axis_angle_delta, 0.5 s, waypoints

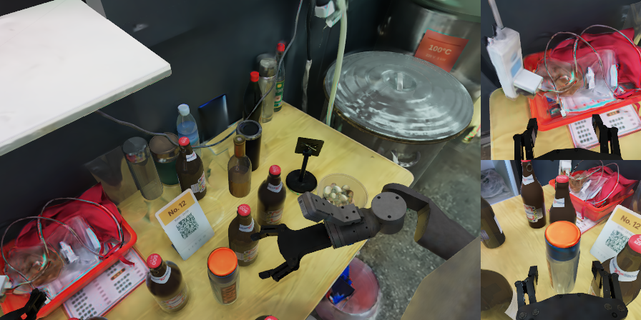R 312 -40 203, 55 76 -34, 81 -59 1, 72. L 565 341 209, 78 -21 -59, -25 -97 1, 72. Camera 168 163 798, 45 -46 -77, -72 -70 0

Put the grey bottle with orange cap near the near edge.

right position: 4.4 5.8 -2.6; rotation: 0.29 -0.19 -0.94 0.1; gripper: 7.2
